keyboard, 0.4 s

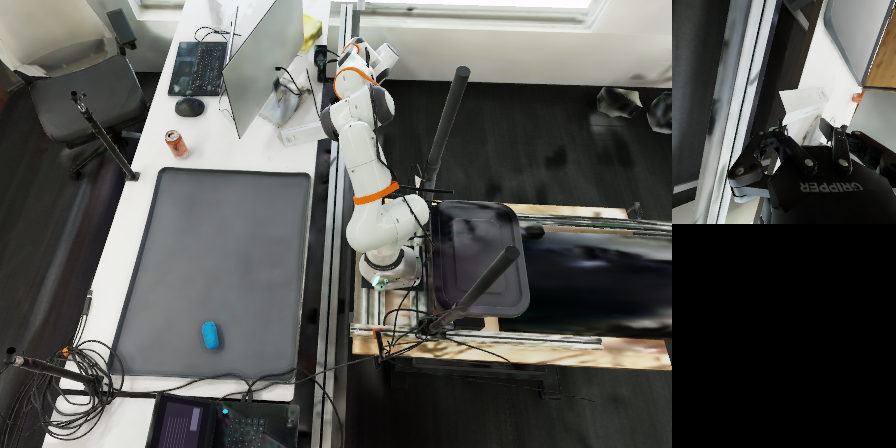R 0 1379 1223, -61 77 -20, -74 -64 -22, 66. Camera 1463, 0 89 46, 100 0 0

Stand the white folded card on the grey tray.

> a13 f33 s3 k1 j4 x27
